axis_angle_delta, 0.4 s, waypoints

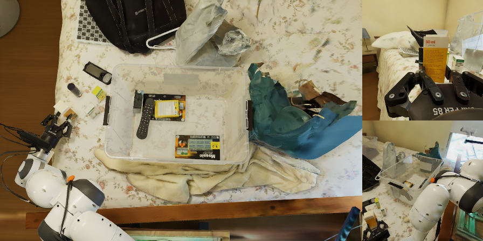R 597 450 88, 91 -42 1, -42 -91 2, 46. Camera 251 -68 1423, 24 1 -97, 3 -100 0

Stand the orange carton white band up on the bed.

position: 0.1 -0.4 -1.7; rotation: 0.12 -0.66 -0.74 1.5; gripper: 0.8
